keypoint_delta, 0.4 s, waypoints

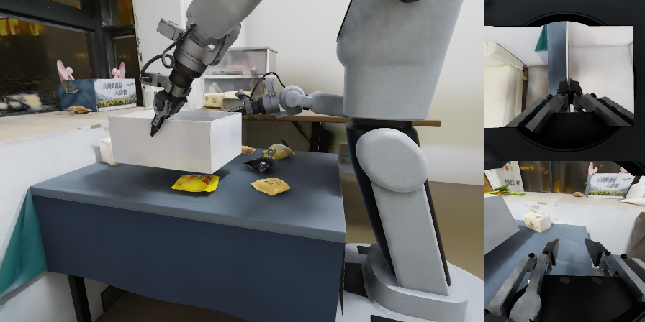R -95 140 1081, -95 26 15, 15 -3 99, 51. L -214 123 659, -53 83 18, 33 1 94, 3. Camera 272, 0 28 96, 100 0 0

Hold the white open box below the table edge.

R500500500500499505499499496 L512498441500499499502499508
